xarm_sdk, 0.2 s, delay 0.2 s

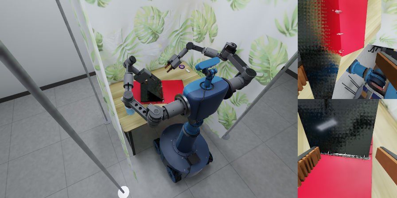R 503 -11 216, 7 69 -72, 95 -27 -16, 68. L 440 193 190, -25 -65 -72, -30 -65 70, 68. Camera -444 649 1166, 57 -28 -78, -44 -90 0
right.set_servo_cartesian([503.2, -11.4, 216.3, -167.5, -42.5, 65.9])
right.set_gripper_position(850)
left.set_servo_cartesian([439.7, 193.0, 190.2, 135.9, -1.6, -22.7])
left.set_gripper_position(848)

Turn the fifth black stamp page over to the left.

right.set_servo_cartesian([501.1, -18.9, 215.3, -166.5, -41.8, 65.5])
left.set_servo_cartesian([447.3, 207.9, 175.4, 135.9, -2.0, -22.5])
left.set_gripper_position(850)
